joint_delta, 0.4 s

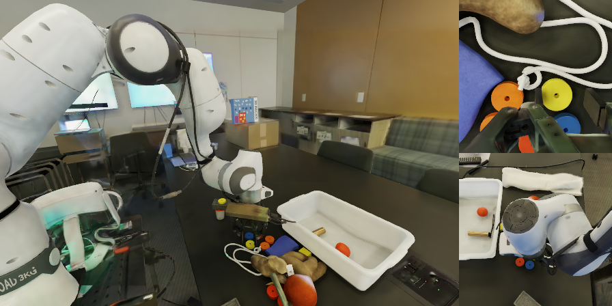R joints 2 46 5 -113 -19 154 -27, 551 70 23, -9 -9 -99, -76 65 1, 46. Camera 277 -432 553, 38 88 -30, 91 -41 -5

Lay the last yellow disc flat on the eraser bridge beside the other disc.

R509513492512495509506499
